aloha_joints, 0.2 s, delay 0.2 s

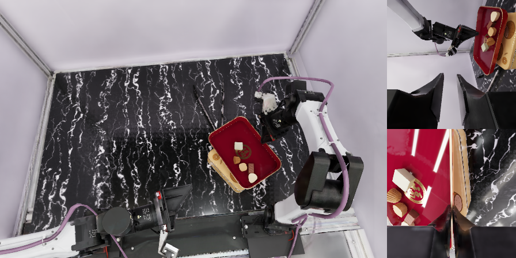R joints -13 96 73 -65 -25 -36, 279 -314 120, 12 40 -91, 42 -85 -32, 4. L joints -81 52 29 16 -1 87, 94 -31 273, 18 -98 -11, -6 10 -99, 20. Camera -19 -45 915, 41 -3 -91, -9 -100 -1
[-1.420, 0.904, 0.506, 0.279, -0.018, 1.514, 0.23, -0.229, 1.673, 1.271, -1.143, -0.433, -0.625, 0.04]

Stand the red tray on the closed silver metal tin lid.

[-1.420, 0.904, 0.506, 0.279, -0.018, 1.514, 0.23, -0.231, 1.718, 1.213, -1.092, -0.497, -0.699, 0.00]
